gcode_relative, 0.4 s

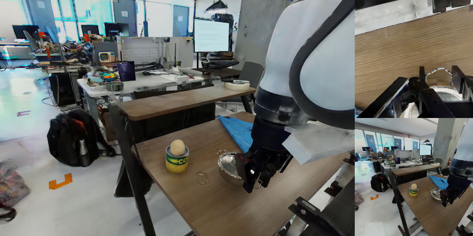R 441 125 59, 2 1 -100, 14 99 1, 36. Camera 275 438 355, 77 -48 -42, -51 -86 3

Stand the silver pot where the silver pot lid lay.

G91 G1 X2.6 Y4.9 Z-16.6 A-0.1 B-0.6 C0.2 S0.2
